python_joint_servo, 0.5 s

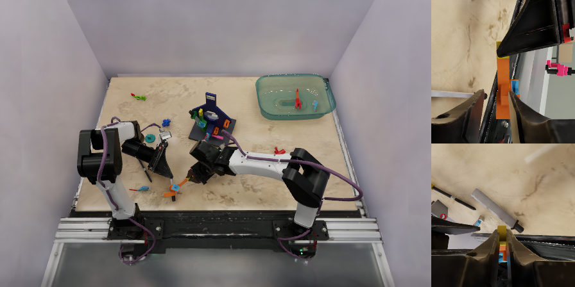R joints 61 104 69 -25 0 106, 185 106 74, 21 43 -88, -66 -60 -46, 10. L joints 3 108 59 -78 61 61, 190 183 86, -25 -89 -38, -42 -25 87, 32. Camera -155 12 954, 48 0 -87, 0 -100 0
right.servo_j([1.064, 1.818, 1.205, -0.442, -0.008, 1.852])
right.gripper.move(0.010)
left.servo_j([0.059, 1.884, 1.029, -1.358, 1.057, 1.068])
left.gripper.move(0.032)

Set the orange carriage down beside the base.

right.servo_j([0.890, 1.782, 1.173, -0.680, -0.129, 1.805])
right.gripper.move(0.000)
left.servo_j([-0.035, 1.862, 1.200, -1.335, 0.820, 1.075])
